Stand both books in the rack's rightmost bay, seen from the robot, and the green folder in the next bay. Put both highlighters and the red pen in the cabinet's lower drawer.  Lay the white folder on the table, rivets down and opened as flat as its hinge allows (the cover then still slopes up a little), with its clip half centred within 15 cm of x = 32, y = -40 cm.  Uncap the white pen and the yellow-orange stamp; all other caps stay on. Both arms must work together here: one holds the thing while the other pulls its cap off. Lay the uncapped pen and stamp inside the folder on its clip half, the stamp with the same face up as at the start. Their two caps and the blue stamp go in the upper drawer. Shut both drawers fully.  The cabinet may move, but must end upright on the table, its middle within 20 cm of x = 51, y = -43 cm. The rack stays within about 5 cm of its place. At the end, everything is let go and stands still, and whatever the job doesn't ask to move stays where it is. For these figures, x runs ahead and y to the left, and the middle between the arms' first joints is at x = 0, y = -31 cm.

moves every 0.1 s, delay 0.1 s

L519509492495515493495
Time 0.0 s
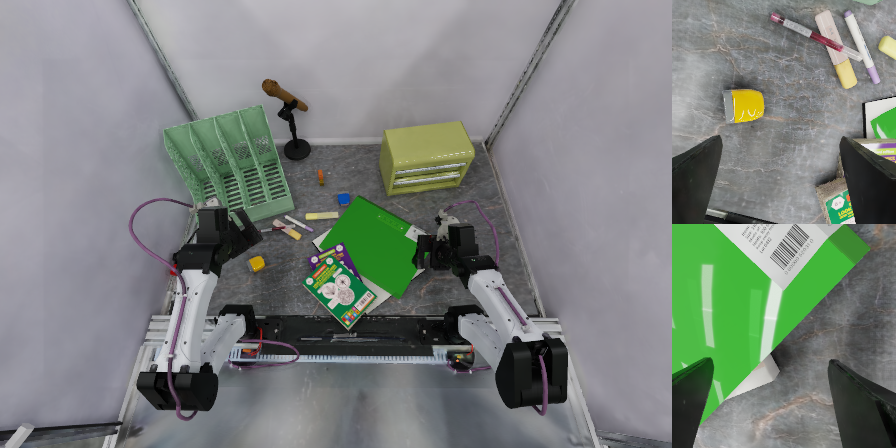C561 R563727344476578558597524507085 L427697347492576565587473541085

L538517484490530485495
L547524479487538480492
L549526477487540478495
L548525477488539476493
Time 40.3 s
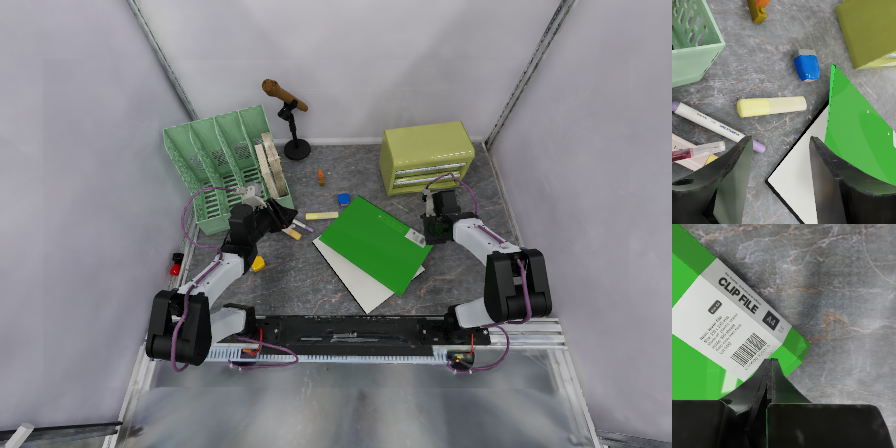C561 R568732363493590543599502512000 L458705376546531583577440480040

L530511458480530468500
L527510458480529470500
L523504463483527473500
L521500469487525476500
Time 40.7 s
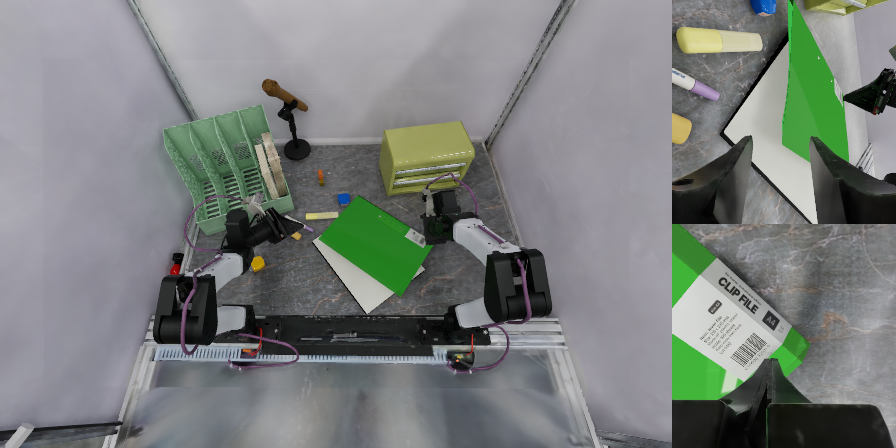C561 R568732363493590543599502512000 L464711366571530564552416482040

R500499502 L520505476490521480500
R500499502 L520512481491518484500
L519521484491514488500
L518524486492511492500
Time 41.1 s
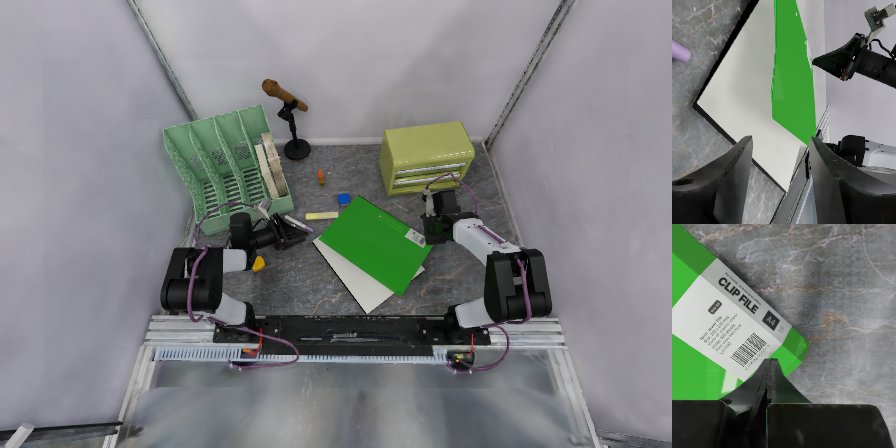C561 R568732363493590543599502512000 L469717361584525548534407489040

R500499502 L514513488497508494500
L509502491500506496500
R500499502 L504493495503505496500
R500499502 L503492496503504497500
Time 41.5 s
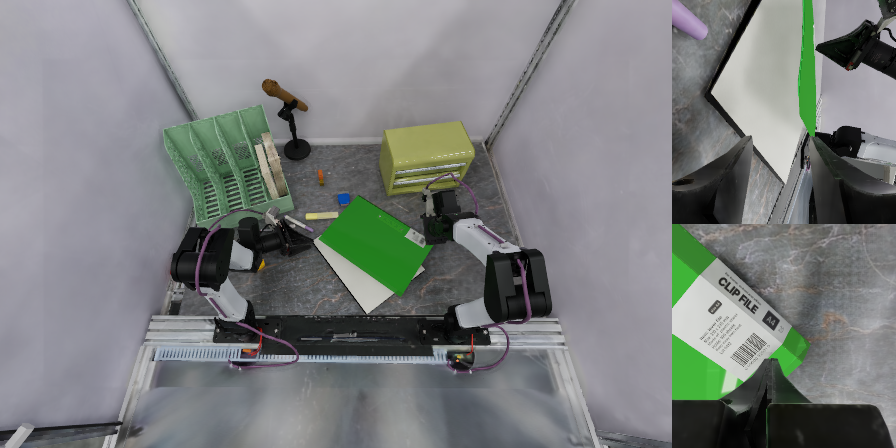C561 R568732363493590543599502512000 L472723359587525543530405495040

R500499502 L503493495502505497500
R500499502 L503495494501504498500
R501499502 L503496494501504498500
R501499502 L502497496500503499500
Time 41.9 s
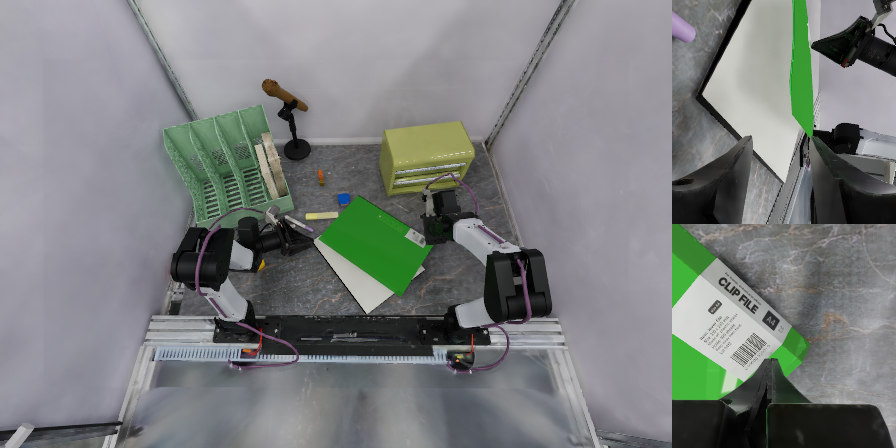C561 R568732363493590543599502512000 L472722359588523542529404492040

R500499502 L501498497
hold
hold
R501499502
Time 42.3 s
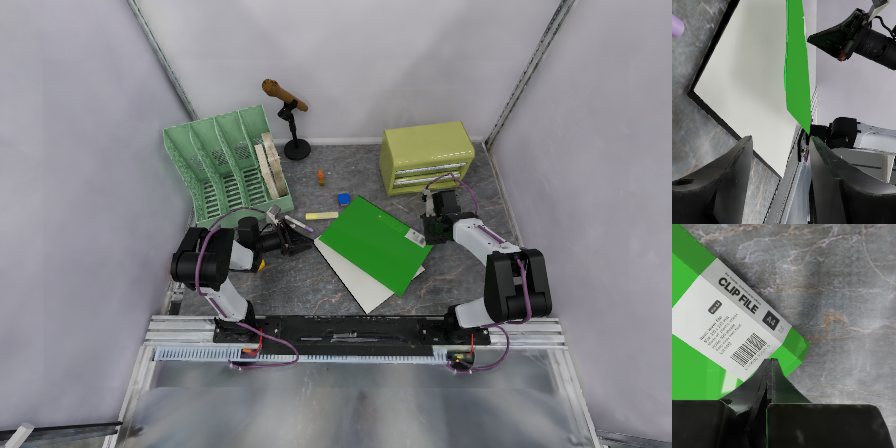C561 R568732363493590543599502512000 L473721358589522540527404491040

R501499502
R501499502
R500499502
L500499502
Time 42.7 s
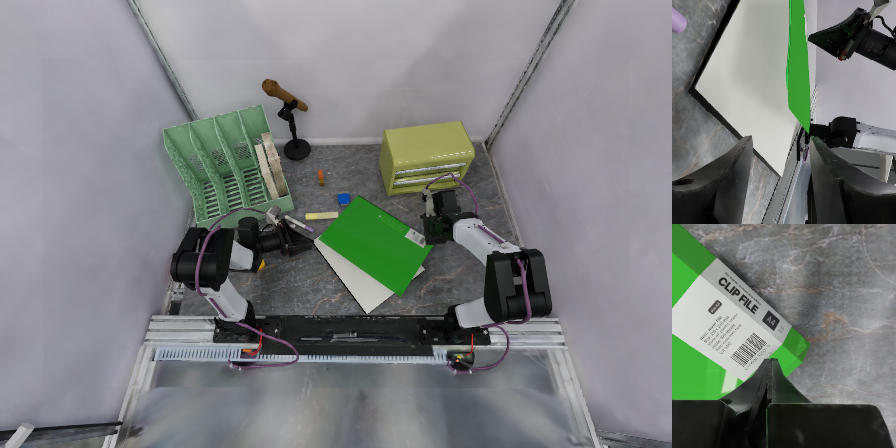C561 R568732363493590543599502512000 L473721357589522539527404493040

L500499502
L500499502
R500499502 L512499511502497500500
R500500502 L524499520502495500500
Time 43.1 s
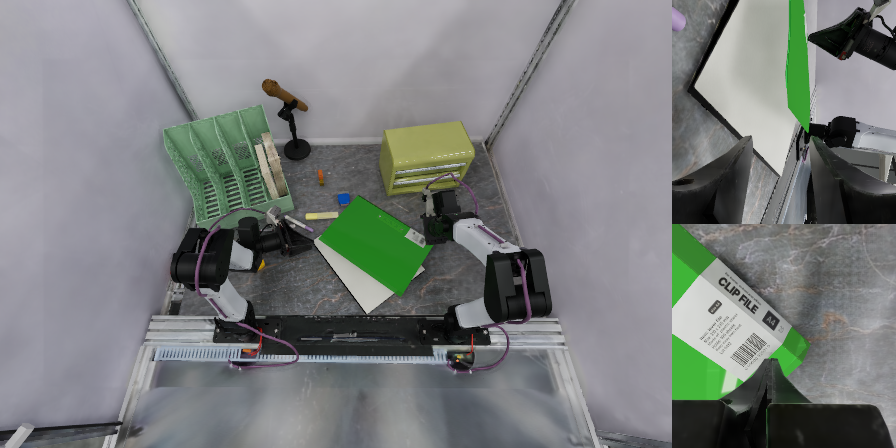C561 R568732363493590543599502512000 L473721357589523539527404493040

R500500502 L534501525502495500500
R501500502 L536504530500494499500
R501500502 L535504529500495499500
R500500502 L536503525501497499500
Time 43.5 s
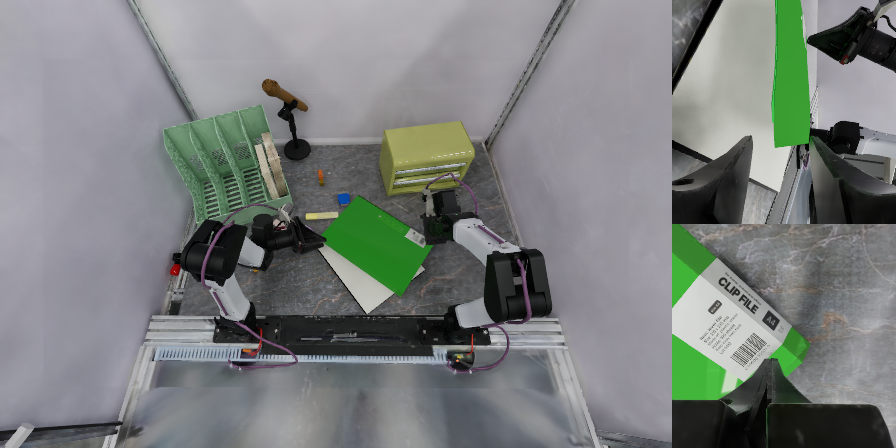C561 R568732363493590543599502512000 L484722360590523537528404491040

R500500502 L524501520501497499500
R500500502 L512501516501496499500
R501500502 L502498513500495497500
R500500502 L500493511499495495500
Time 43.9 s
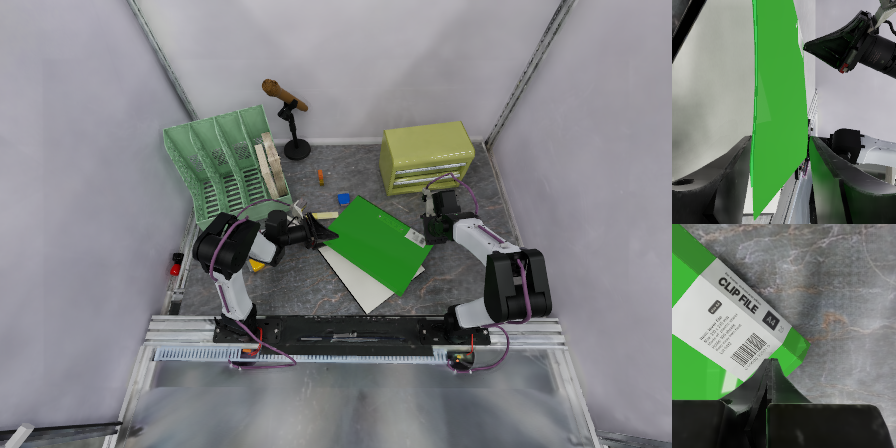C561 R568732363493590543599502512000 L492722363591522535527404490040

R500500502 L498491511496495491460
R500500502 L495489511492494488460
R501502494497501499500 L493494509490494488473
R502506487493501499500 L490499508492495490500
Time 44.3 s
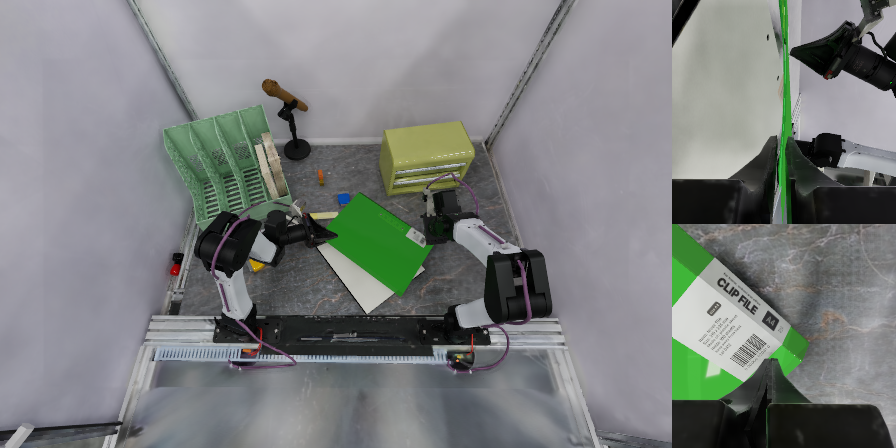C561 R569731363493590543599502511000 L493720364591518536520402498003

R502491486494500498500 L490500508496495493500
R503478487494501498500 L491499507497495494500
R503472488494501498500 L492496507499495496500
R502464500500501499500 L494496506500496496498
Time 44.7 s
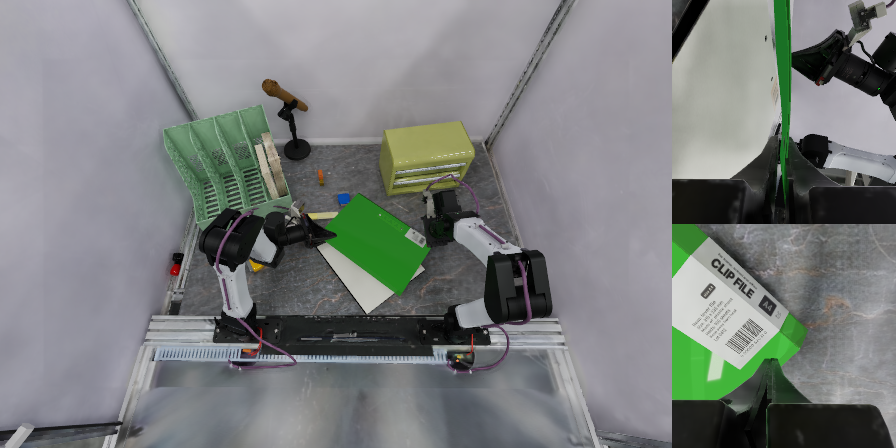C561 R569731358494593536599502511000 L492720364592516537516401503003

R500457515508501500500 L495497506500496497498
R498453529515501501500 L495498505500496497498
R497453535518501501500 L496499504500497498498
R497455536519501501500 L497500502
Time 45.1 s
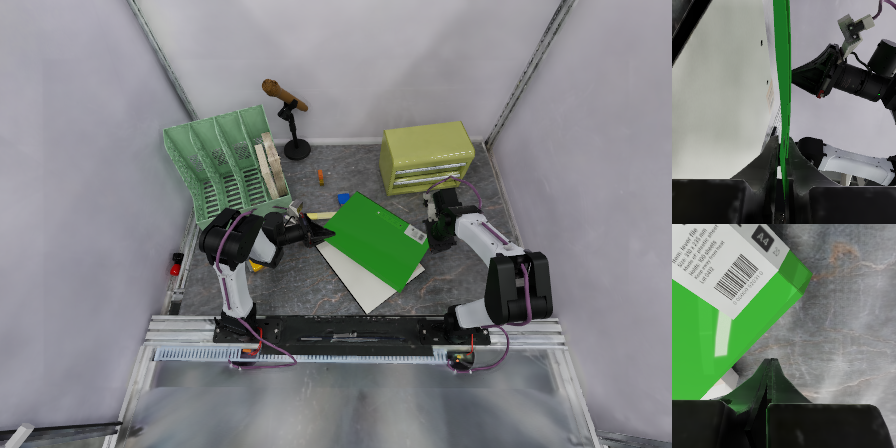C561 R570728352495597526599502511000 L491720365591515539514401505003

R497458535519501501500 L499499502
R497459535519501501500
R497459535519501501500
R497458536520501501500
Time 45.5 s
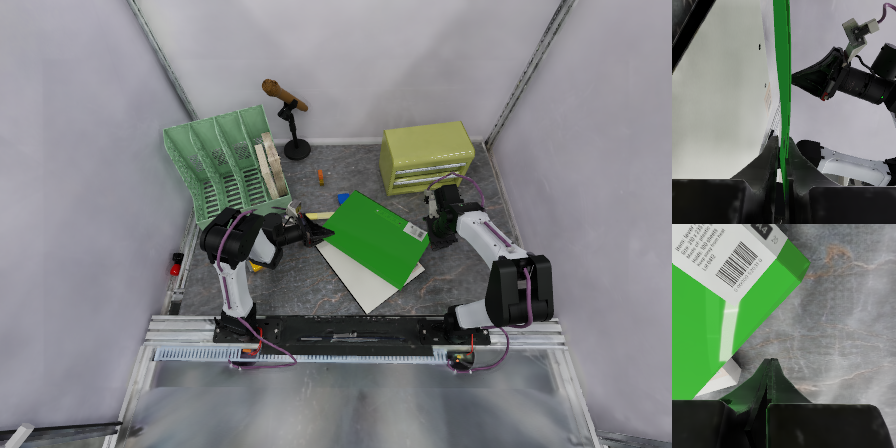C561 R570725353495596527599502511000 L490719366591513540513401504003

R497459536520501501500
R497462535519501501500
R497464534519501501500
R497466533518501501500
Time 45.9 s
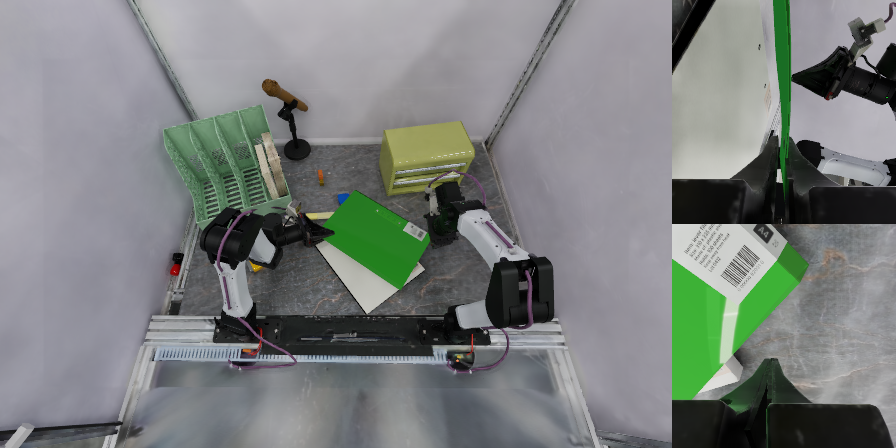C561 R569723354495596528599502511000 L490719366591513540513401504003

R498467533518501501500
R498467533518501501500
R497467533519501501500
R498470531517501501500
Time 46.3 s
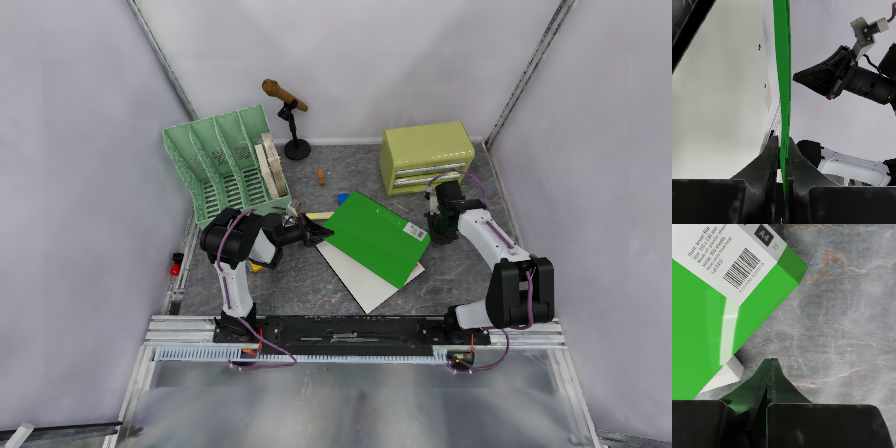C561 R569721356495595530599502511000 L490719366591513540513401504003

R498479524513501501500
R499489516508500501500
R500498509504500500500
R501501504
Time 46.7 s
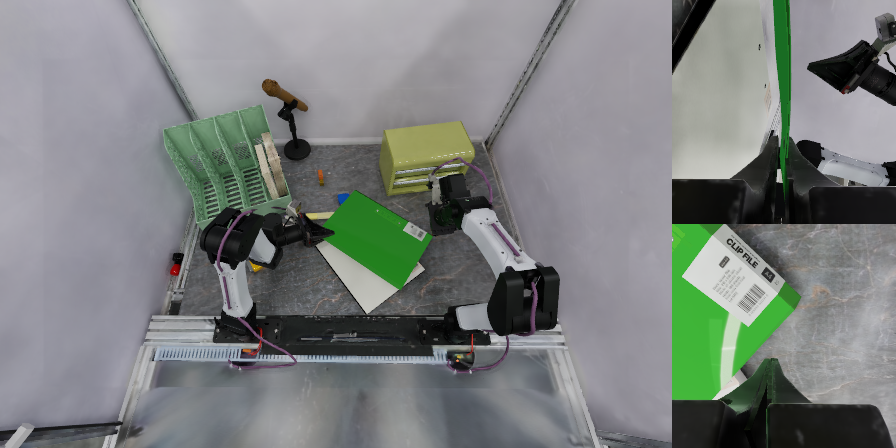C561 R568714362493590542599502511000 L490719366591513540513401504003

R501502501
R501503499
R501503498
R501503497
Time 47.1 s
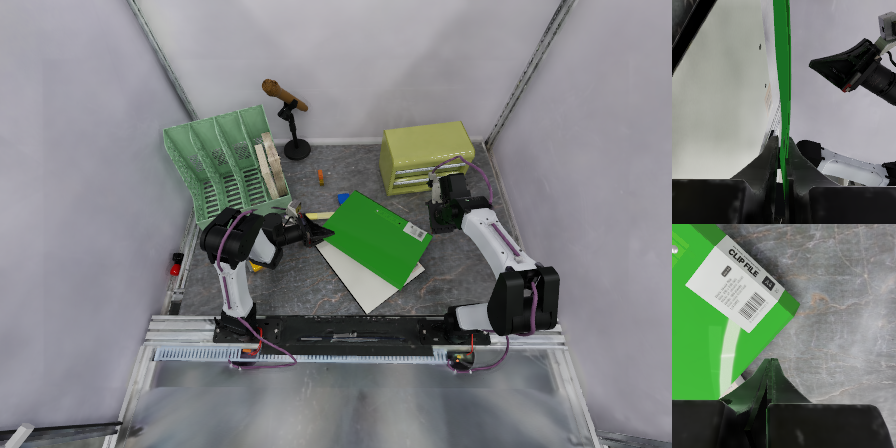C561 R568714363493589544599502511000 L490719366591513540513401504003

R501503497
R501503497
R501503497
R501503497
R501503497
R501503497
R500502498
hold
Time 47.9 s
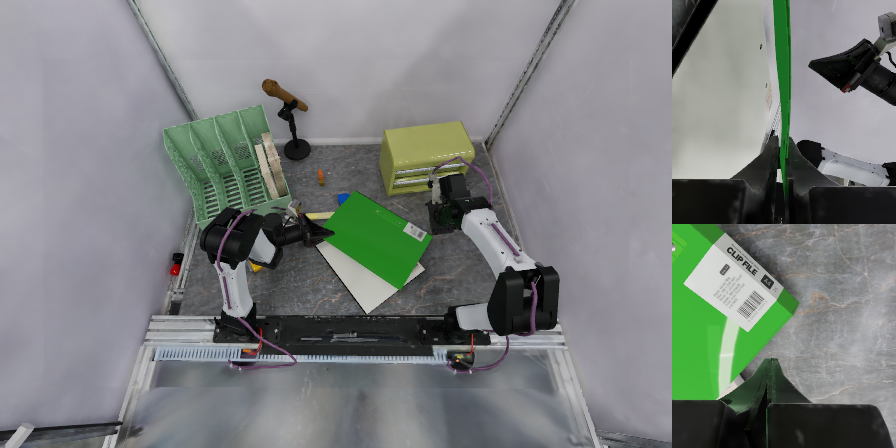C561 R569714363493590544599502511000 L490720366591514540513401505003

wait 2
R501485492496500499500 L499492499497500502498
R502470484493500499500 L498484497494499504498
R501450492497500500500 L494471498498498507498
R499437504503500501500 L491457500505496508498
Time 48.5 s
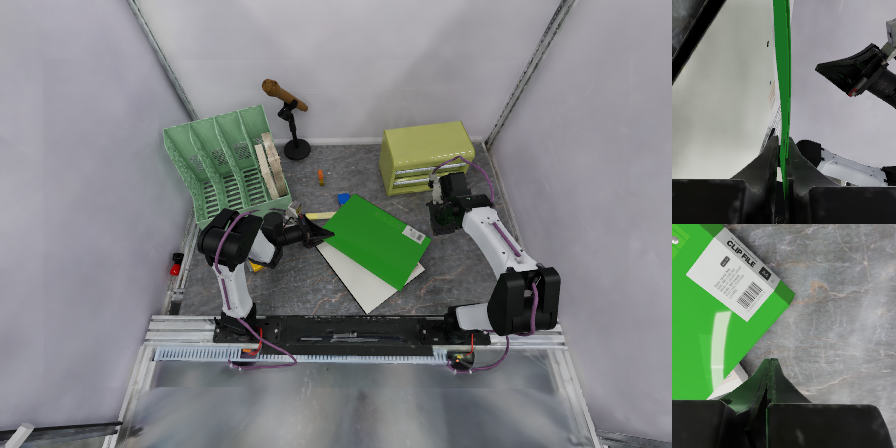C561 R569711361494591541599502511000 L490719365590518539516402509003

R499454503 L484455499511494511498
R500475498 L479460499513492514498
R501494492496500500500 L474463499515491517498
R500498493496500500500 L472464498517491519498
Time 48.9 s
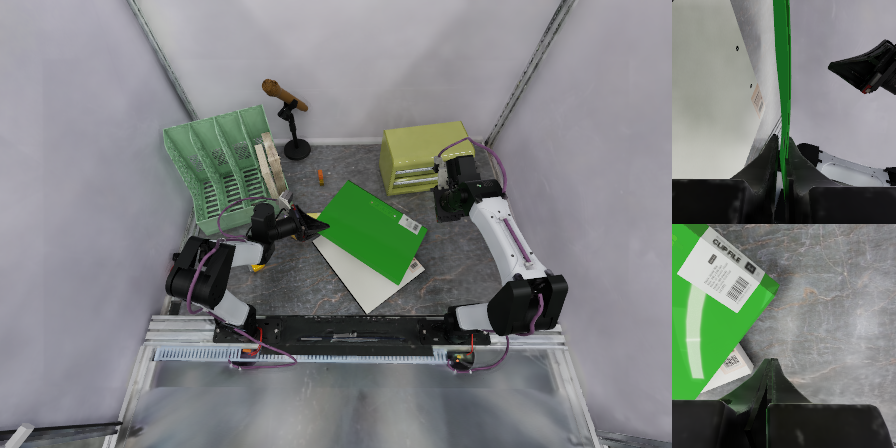C561 R569698364494589545599502511000 L486704365586520546524403497003

R497492506503503503500 L471461498518491520498
R493487519509506506500 L470459497519492521498
R493491531515515512514 L467454497518491522498
R494496542520522518508 L464451497517490523498
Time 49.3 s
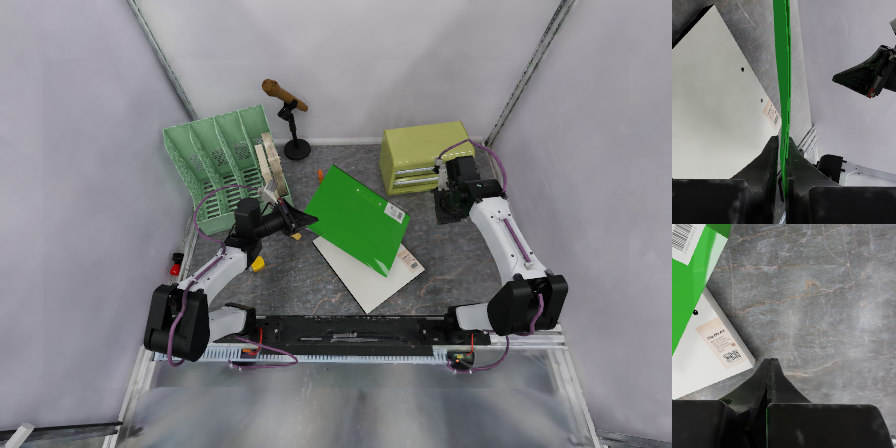C561 R568698364494589545600503508000 L478691364578523558541411481003

R495502547522527523510 L459444500516486524498
R497504548523529527500 L456439501514483525498
R496499552525529530508 L453432502512478524498
R495494555528528532507 L451427502511473524498
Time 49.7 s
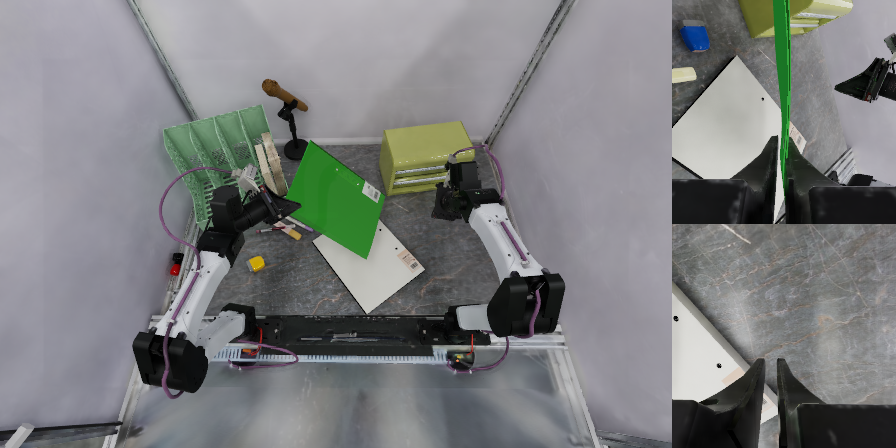C561 R569703373493581558597519484011 L467671365564526572561426472003

R496490555528526533511 L451426499510470522498
R497488554529525535507 L452426497509468521498
R499487553528522535511 L453427494509468521498
R500489551527521536507 L454429495508468521498
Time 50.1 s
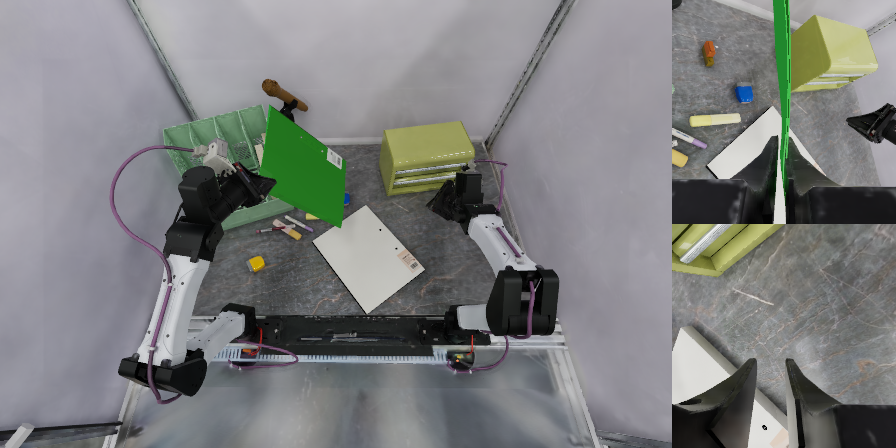C561 R569707384492566574580548465023 L455645366538525589580443482003

R501492547524518536510 L453432497509468522498
R501492543524516535506 L451432498510468523498
R502491539523513534510 L453438501509470524498
R503491536522512532506 L456442503508471525498
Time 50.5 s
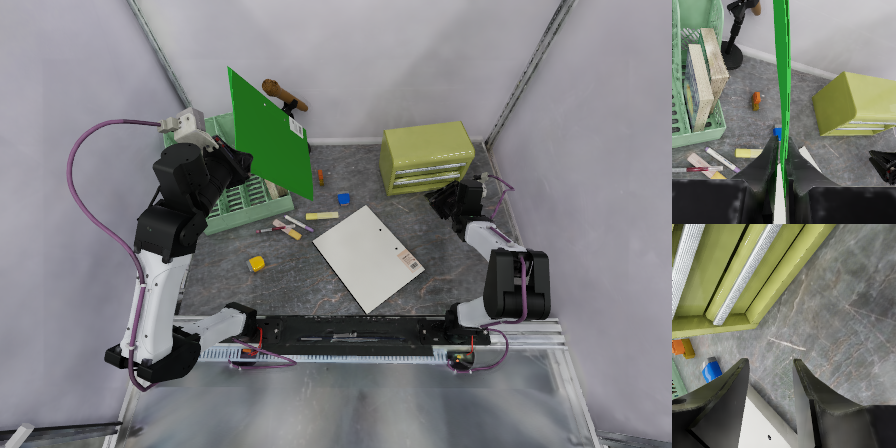C561 R571713394492552585553574459034 L446623366511520597592461498003

R504490533520509530509 L462458508505473524498
R503489530519508528505 L467472511502475523498
R503488526518506526507 L472486513498477521498
R502489523518504524500 L476491514497478519498
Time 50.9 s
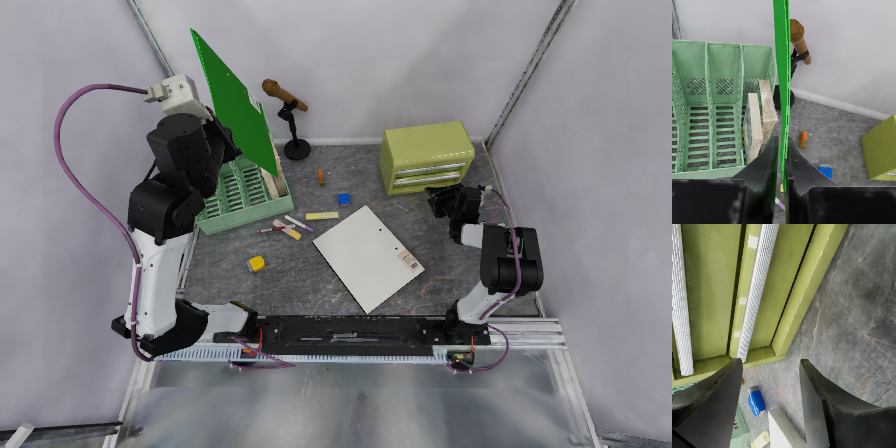C561 R573717402491541591525589462043 L439610371486515598597482516003

R503496520514503520506 L483494514497482516498
R503503517511502516500 L488497513497486513498
R502498512509500511500 L489495506499490508498
R500489509509499506500 L490492499501493505498
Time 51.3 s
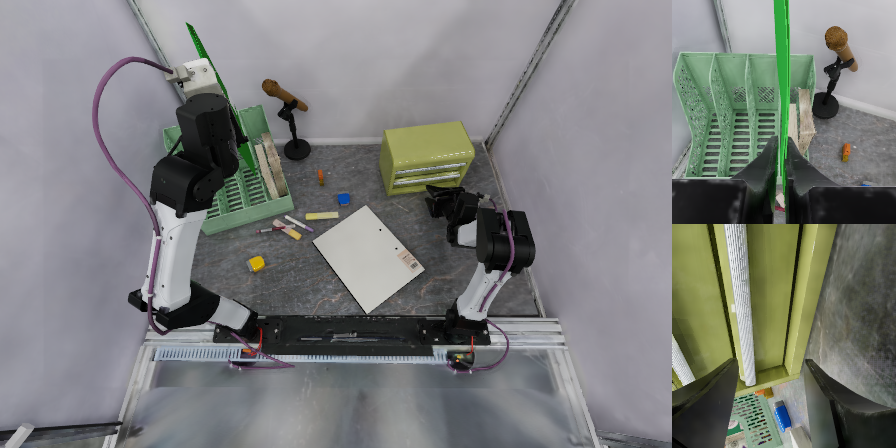C561 R575723407490535593506594466049 L437611378471517594595499530003

R499480507509499503500 L491490493503495502498
R499479506509498502500 L491489491503496501498
R499483505508498501500 L492489492504496500498
R499484505507498501500 L493489492504497499498
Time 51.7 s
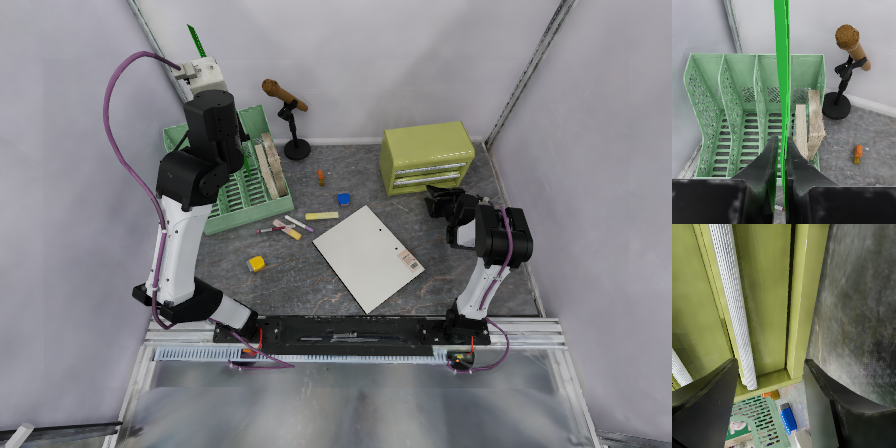C561 R575723407490532594502595468049 L436612379468517593595503532003

R499486504506498500500 L494490493503497499498
R499491503504499500500 L495490493503498499498
R500494503 L497492494503499499498
R500496502 L499499498
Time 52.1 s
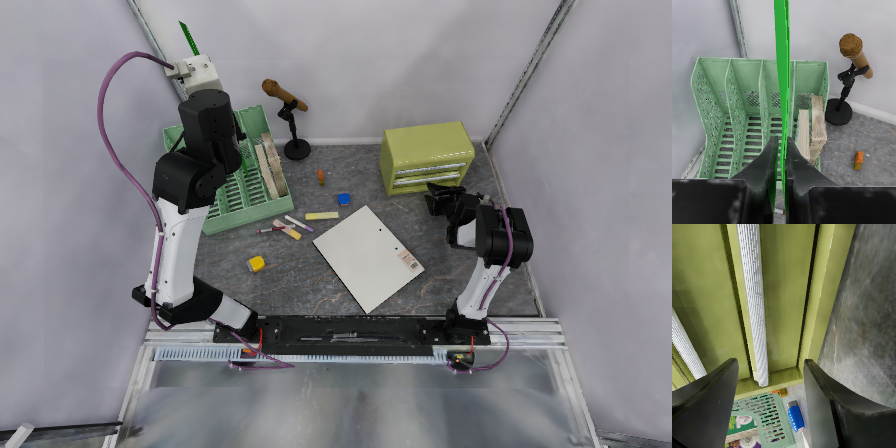C561 R574720408488527595502596473049 L434609377465515593594502535003

R501499502 L501502500
R501500501 L501504502
L502504503
L502504503
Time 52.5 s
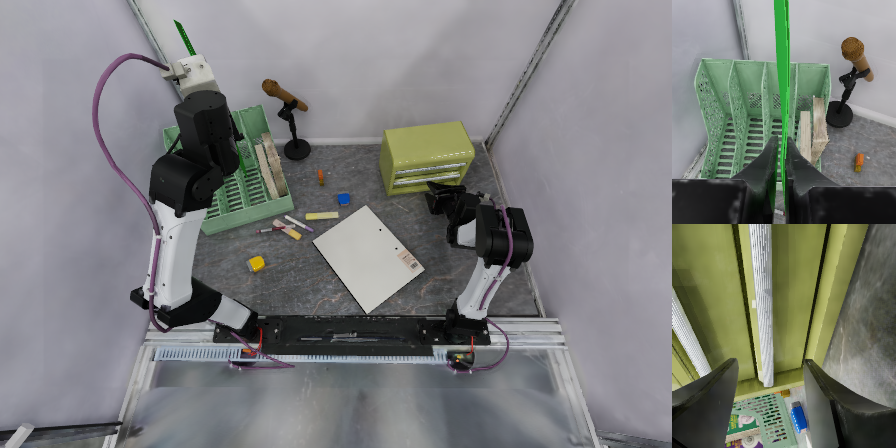C561 R574719409488526596502597474049 L434609376465514593594502535003

R500502500 L502501502
R500502500 L501500502
R500502500
R500502500
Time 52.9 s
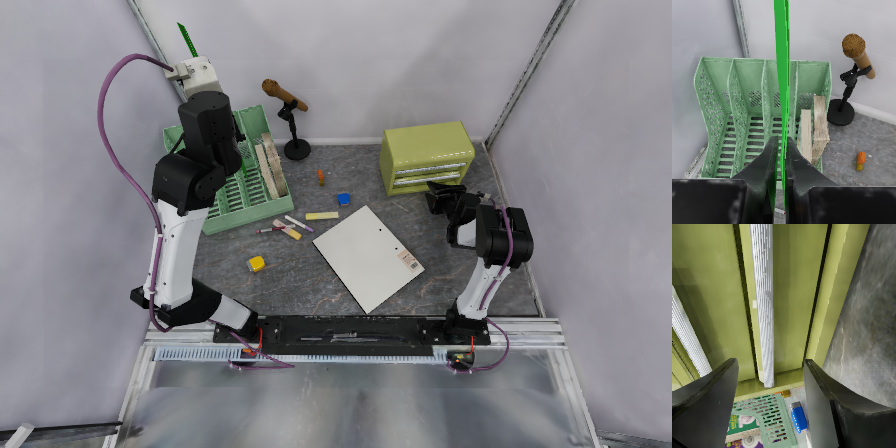C561 R574719409488526596502597474049 L434609377465514592594502535003

R500502499
R500502499
R500502499
R500502499
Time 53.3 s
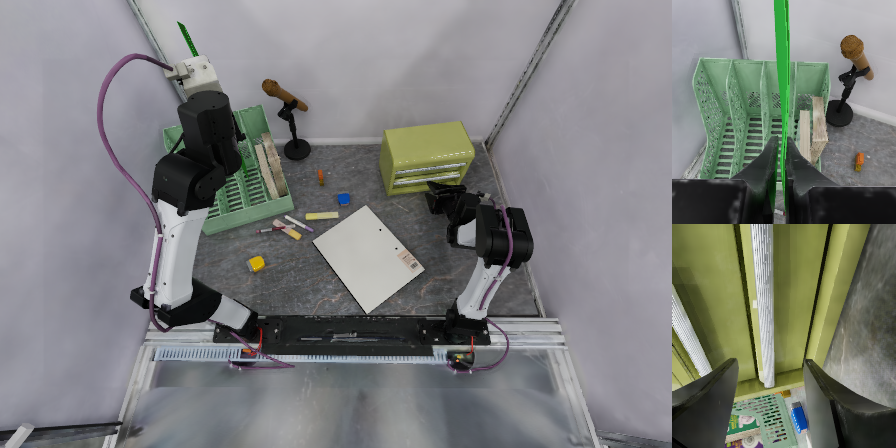C561 R575719409488526596502597474049 L434609377465514593594502535003

R500502499
R500502499
R500502499
R500502499
R500502499
R500502499 L501503502501500499498
R500502499 L501506505503500498498
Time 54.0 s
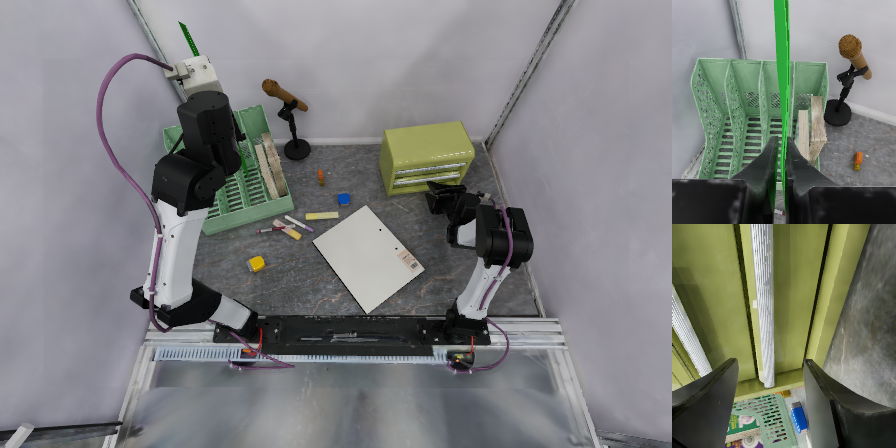C561 R575719409488526596502597474049 L435609377466514593594502534003

L501512506503500499498
L501514507503500499498
L499514507503499499498
L499514508503499498498
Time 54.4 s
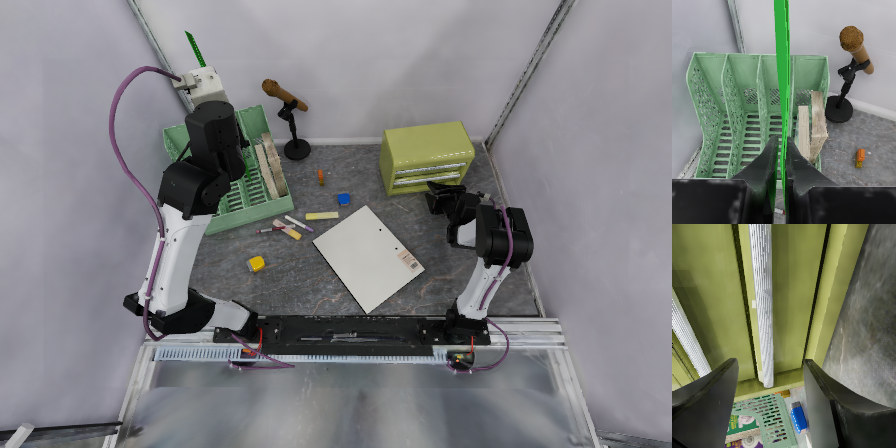C561 R574719409488526596502597474049 L435615378466514593594502534003

L499517508503499498498
L499519508503499499498
L499520508503499499498
L499520509503499499498
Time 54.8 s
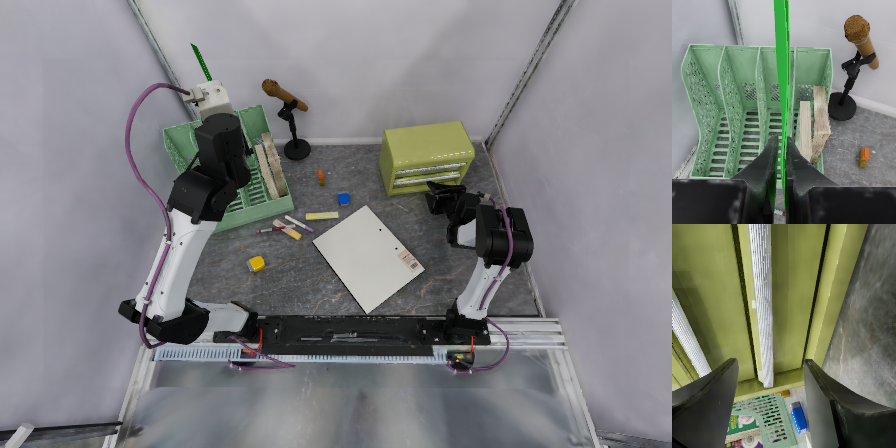C561 R574719409488526596502597474049 L435623379466515593594502534003

L498519509503499498498
L498520509503499498498
L498522509503498498498
L498524509503498498498
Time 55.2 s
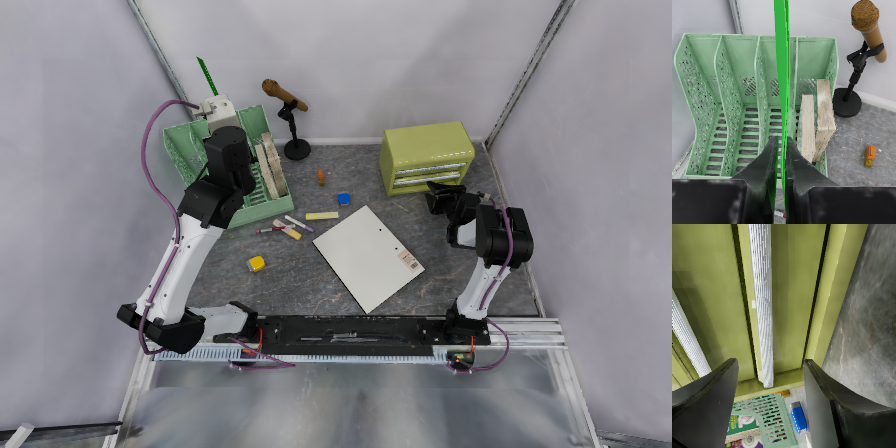C561 R574719409488526596502597474049 L434631381465515592594503535003

L500529508502498498498
L501534508501498497498
L501524506501498497498
L500526508498498497498
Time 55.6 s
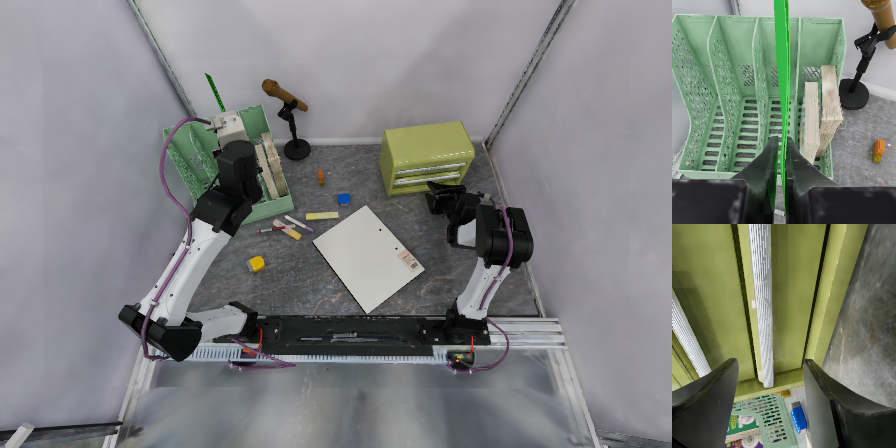C561 R574719409488526596502597474049 L434643382464516592593504536003

L499528510496497496498
L499526510496497496498
L497524514493497496498
L496519520491498495498
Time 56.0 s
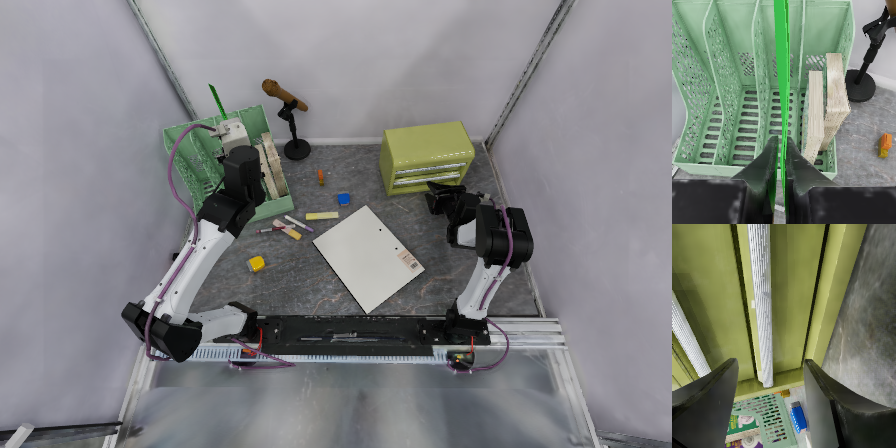C561 R574719409488526596502596474049 L433648384463519591593504537003

L495518524489498495498
L494515524488498494498
L495513522488499493498
L494513521488499492498
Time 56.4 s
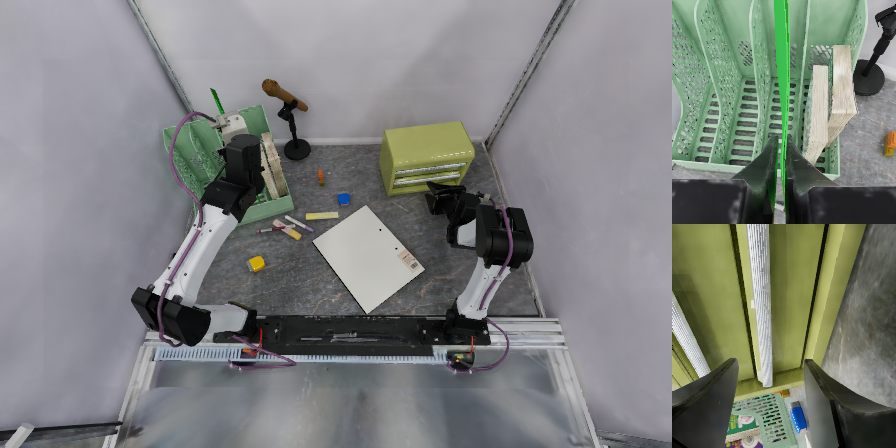C561 R574719409488526596502596474049 L431653390461528588592504539003

L491516524488498492498
L490518526488498492498
L493516520490498494498
L494516517492498494498
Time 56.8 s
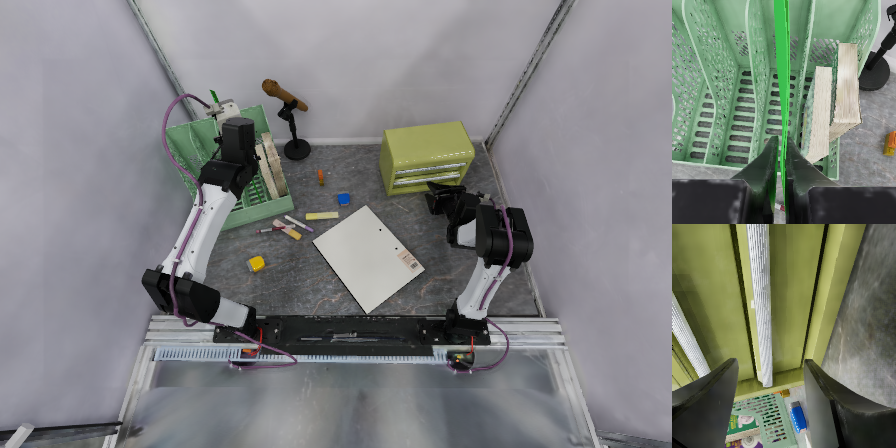C561 R574719409488526596502596474049 L427656398461539584591503541003

L496515513493499495498
L494512514495498495498
L494509511496498496498
L496510508497498496498
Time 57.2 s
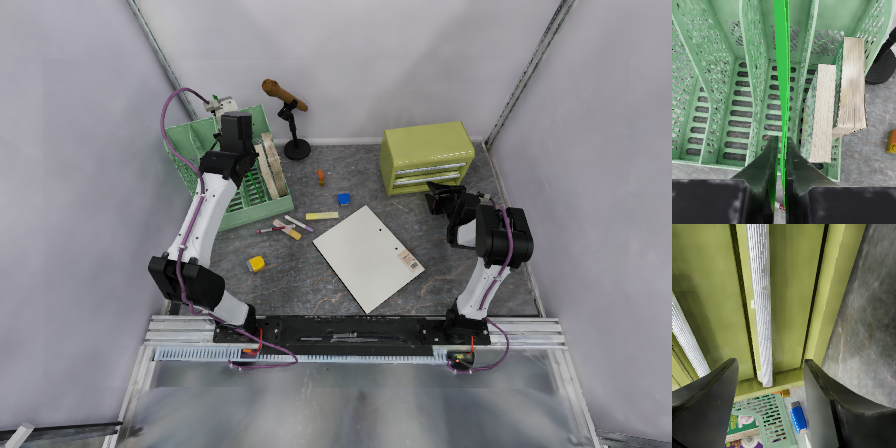C561 R574719409488526596502596474049 L426660402463545581591502541003

L497510506497498497498
L497509506497498497498
L496512507497497498498
L495513507496497498498
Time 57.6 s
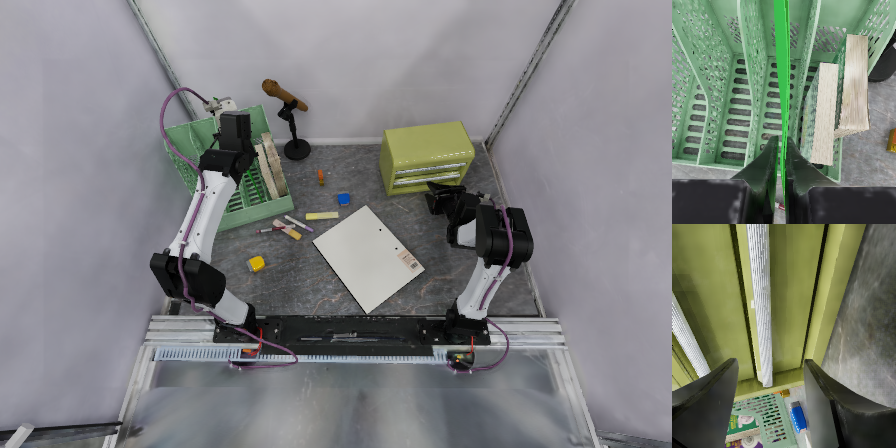C561 R574719409488526596502596474049 L425662403463547580591502541003

L495513506496497498498
L495511505497497498498
L497508504498497498498
L498506503498497498498
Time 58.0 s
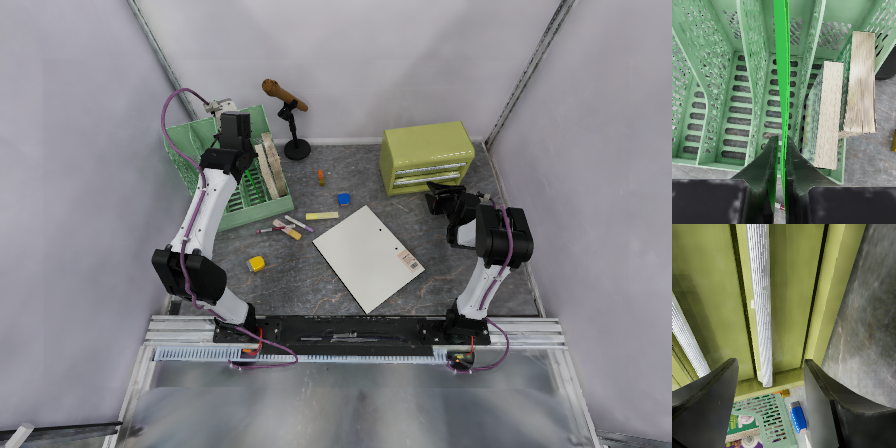C561 R574719409488526596502596474049 L424664404463549579591502541003

L498506503498498499498
L498506503498498499498
L498506503498498499520
L498505503498498499520
L498502501499498499517
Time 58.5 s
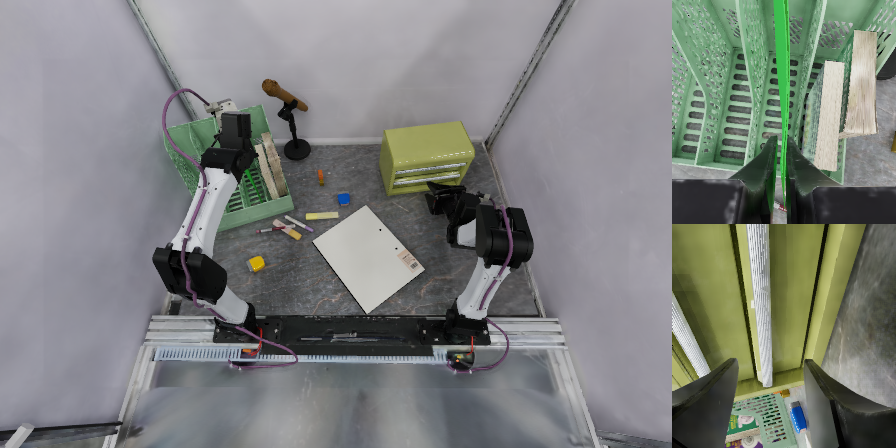C561 R574719409488526596502596474049 L424665405463550579591502542012

L499502499
L499505497
L499506497
L499505498
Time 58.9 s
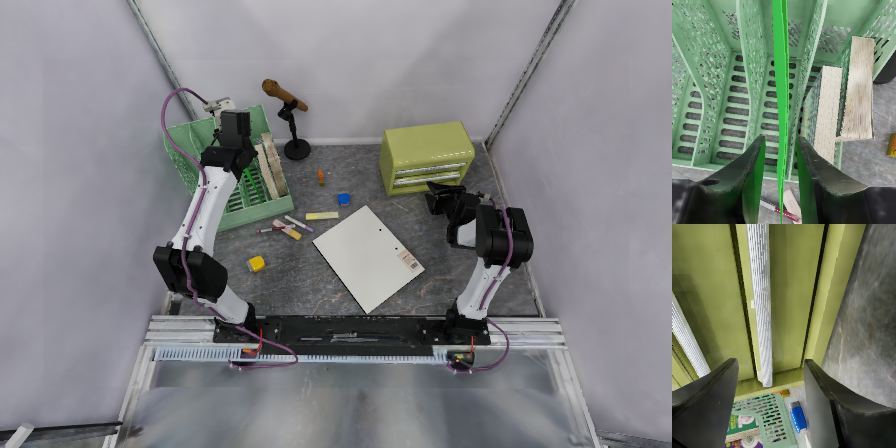C561 R574719409488526596502596474049 L424664405463549579590500543021

L499504498
L499503499
hold
hold
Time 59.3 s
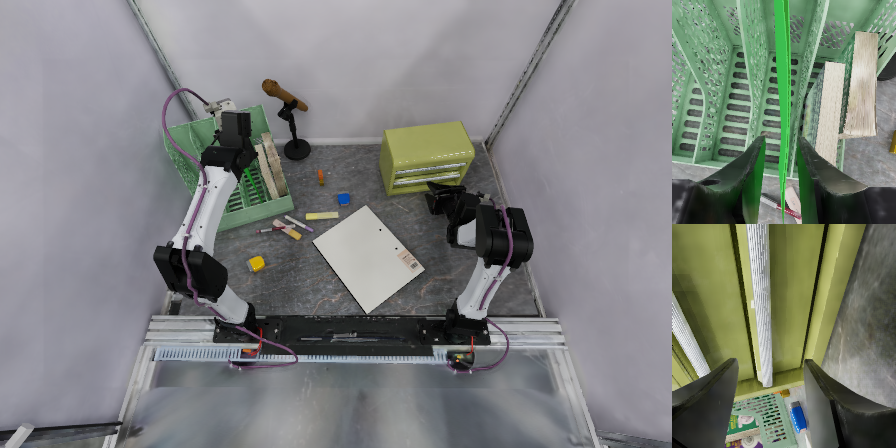C561 R574719409488526596502596474049 L424665405463551578590501543021

hold
L505492479497496499500
L510484458495493497500
L525477445499490489500
L538470440505488483500
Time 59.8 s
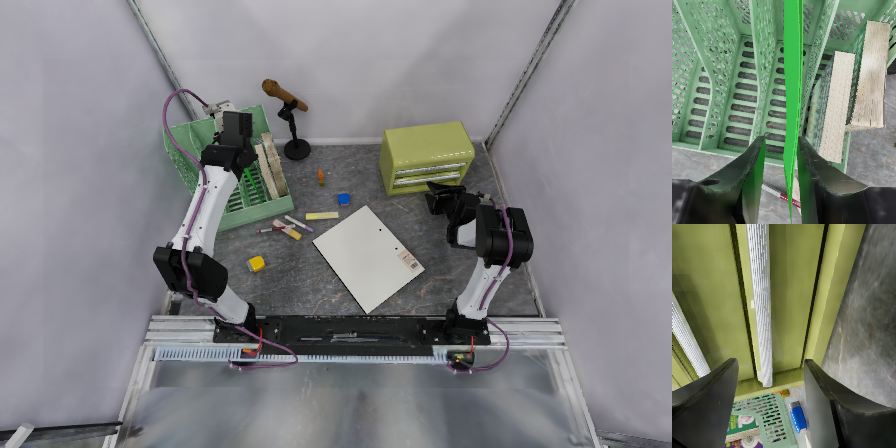C561 R574719409488526596502596474049 L425665400460554574588502547021

L539496444505481477508
L533523452503475474508
L522557464497467475511
L516582473492464477506
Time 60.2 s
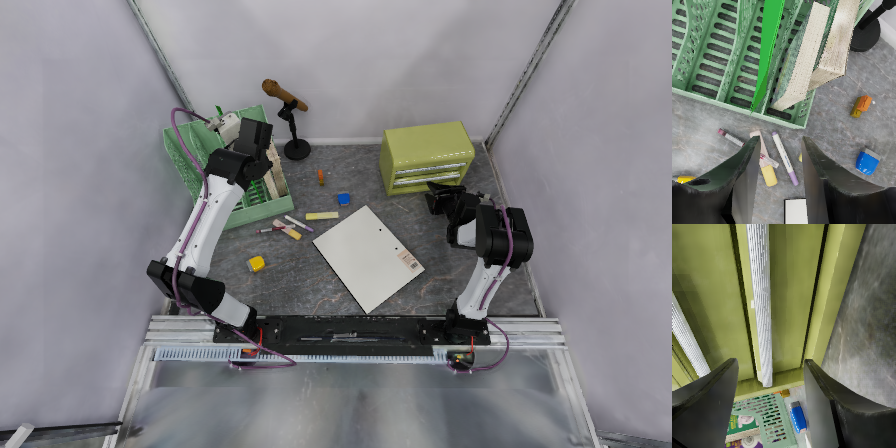C561 R574719409488526596502596474049 L438663387462559571580482558029

L513589479490463481508
L513591483489463483505
L512586485488466487508
L512581484488469488505
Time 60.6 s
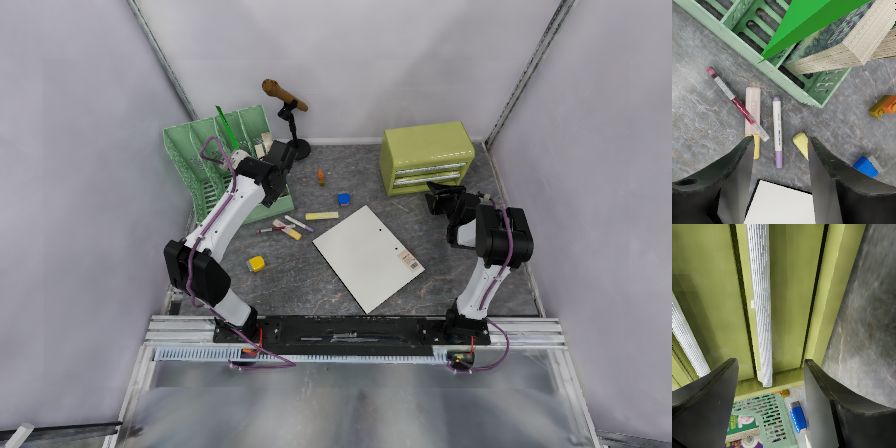C561 R574719409488526596502596474049 L443689382453573549552478583038

L512575484485475490507
L511571484481480492500
L508563487480485494506
L503556490480488495500
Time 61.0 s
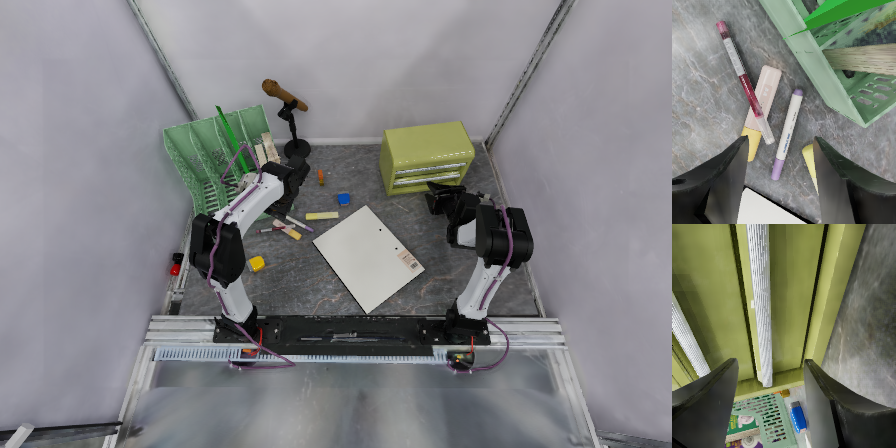C561 R574720409488526596502596474049 L446712381449582527529486595046

L501533492486492496500
L501512493492495497500
L502499492496498497500
L502496491497499498500
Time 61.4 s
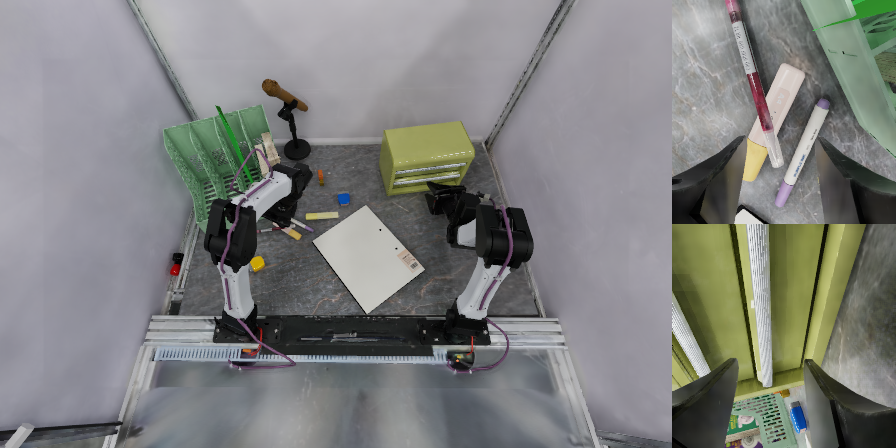C561 R574720409488526596502596474049 L446724381449585514521497598048

L502497490496500499500
L501497490496500499500
L501497491497500499500
L500496494
